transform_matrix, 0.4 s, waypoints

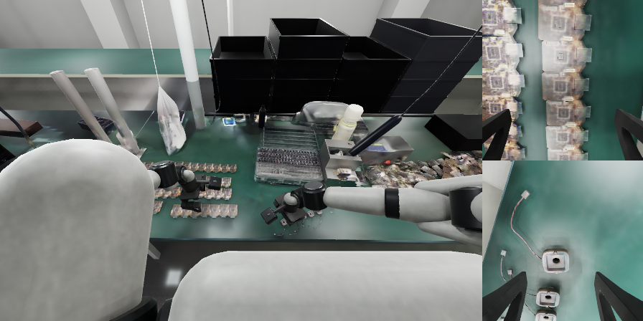R 394 -108 36, 1 0 -100, 90 44 1, 57. L 443 219 85, 0 -21 -98, -100 2 0, 89. Base. Camera 66 61 694, 69 0 -72, 0 -100 0
right matrix: -0.444 0.896 0.006 0.394 0.896 0.444 0.003 -0.108 0.000 0.007 -1.000 0.036; gripper: 0.057
left matrix: -0.016 -1.000 -0.002 0.443 -0.978 0.016 -0.208 0.219 0.208 -0.001 -0.978 0.085; gripper: 0.089
base: 0.000 0.000 0.000

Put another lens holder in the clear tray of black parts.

right matrix: -0.463 0.886 0.012 0.394 0.886 0.463 0.004 -0.108 -0.002 0.012 -1.000 0.032; gripper: 0.050
left matrix: -0.017 -1.000 -0.002 0.443 -0.978 0.017 -0.206 0.219 0.206 -0.002 -0.978 0.085
